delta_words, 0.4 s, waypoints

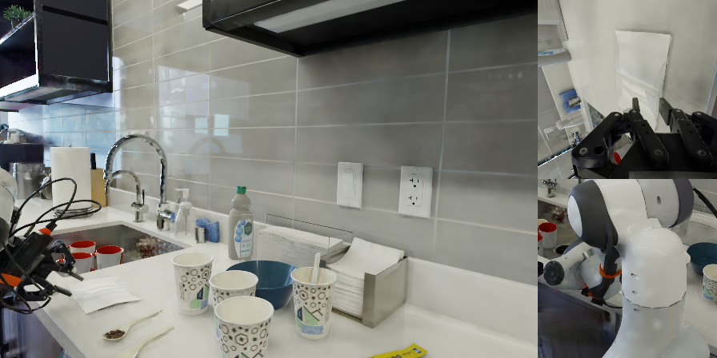R -435 324 761, 47 64 62, -49 77 -42, 31. Camera 365, 0 10 99, 100 -2 0

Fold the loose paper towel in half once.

R left 11 up 54 near 15 tipaway 0 close 1
